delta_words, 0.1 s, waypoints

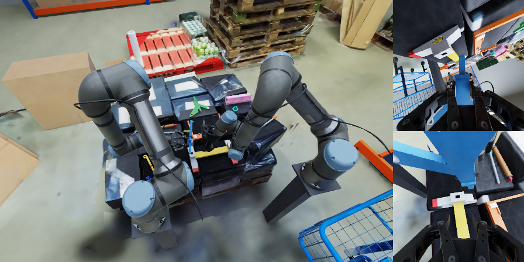R 37 1042 673, -45 89 -1, -6 -2 100, 61. L -59 989 675, 93 34 13, 0 -36 93, 37. Camera 1146, -1 79 61, 100 1 0

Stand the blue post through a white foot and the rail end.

R left 1 tipaway 0 L right 3 down 2 near 3 tipnear 4 ccw 3 tipright 2 close 37
